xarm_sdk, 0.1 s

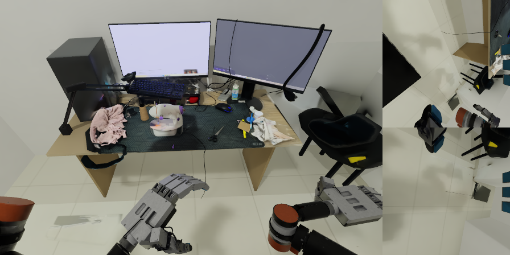R 424 -519 78, -3 -10 -99, 41 90 -11, 141, tips -101 -34 150, -164 -200 127, -135 -219 125, -105 -237 123. L 344 23 155, 0 -42 -91, 99 -10 5, 145, tips -105 36 147, -158 206 126, -127 222 126, -95 235 127. Base. Camera 128 1 743, 75 1 -66, 0 -100 -1
right.set_servo_cartesian([424.4, -519.1, 78.4, -173.9, 0.9, 155.5])
right.set_gripper_position(847)
right.move_thumb(-101.2, -33.8, 149.5)
right.move_index(-163.7, -200.2, 127.1)
right.move_middle(-134.8, -219.0, 124.9)
right.move_ring(-105.4, -236.9, 122.7)
left.set_servo_cartesian([344.0, 23.3, 154.7, 176.7, 24.9, 82.7])
left.set_gripper_position(850)
left.move_thumb(-104.5, 35.9, 147.0)
left.move_index(-157.6, 205.6, 126.2)
left.move_middle(-127.2, 222.1, 125.9)
left.move_ring(-94.7, 234.7, 126.7)
base.move(0.0, 0.0, 0.0)

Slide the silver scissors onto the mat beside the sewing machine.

right.set_servo_cartesian([424.4, -519.2, 78.2, -173.9, 0.9, 155.6])
right.move_thumb(-101.6, -33.7, 149.5)
right.move_index(-163.8, -200.2, 127.0)
right.move_middle(-134.8, -219.1, 124.8)
right.move_ring(-105.3, -236.8, 122.8)
left.set_gripper_position(847)
left.move_thumb(-104.4, 35.7, 147.1)
left.move_middle(-126.9, 221.6, 126.2)
left.move_ring(-94.6, 234.5, 126.8)
base.move(7.8, 6.1, 0.2)
